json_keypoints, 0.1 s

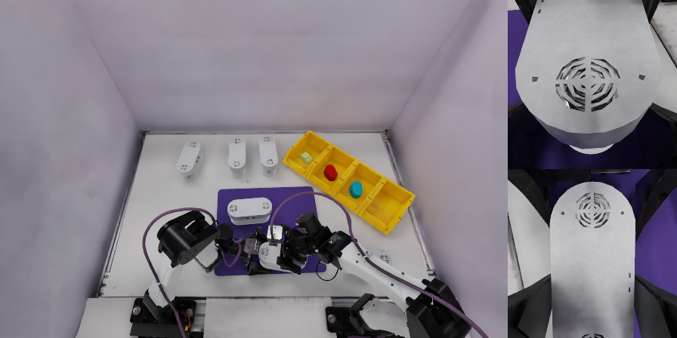R 173 -71 85, 5 69 -73, 99 -12 -4, 70. L 179 -31 25, -14 -98 -12, -99 14 2, 86. Camera -83 6 989, 55 3 -84, 4 -100 -1
{"right": {"points": [167.5, -153.0, 172.0, 128.8, -65.5, 86.7, 218.1, -76.1, 82.8]}, "left": {"points": [196.3, 86.9, 40.0, 127.0, -23.6, 26.6, 231.6, -38.4, 24.3]}}

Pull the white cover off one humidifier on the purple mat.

{"right": {"points": [168.4, -150.9, 173.4, 153.3, -65.5, 86.7, 202.7, -71.6, 86.4]}, "left": {"points": [196.3, 88.9, 42.1, 151.5, -26.4, 29.0, 216.6, -33.0, 27.8]}}
